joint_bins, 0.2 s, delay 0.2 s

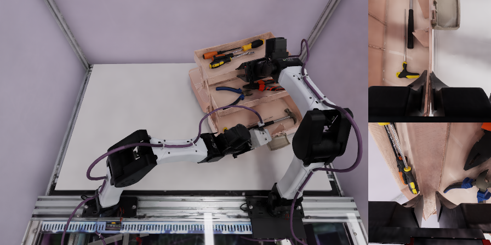R joints 4 106 92 -34 -10 79, 493 -201 217, 67 24 -71, -67 -23 -71, 23. L joints -68 118 81 2 -5 11, 223 -205 101, 39 -73 -56, -92 -31 -24, 7. Camera -126 11 858, 51 2 -86, 1 -100 -2

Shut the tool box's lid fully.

125 117 119 125 126 125 0 128 128 128 128 128 128 0
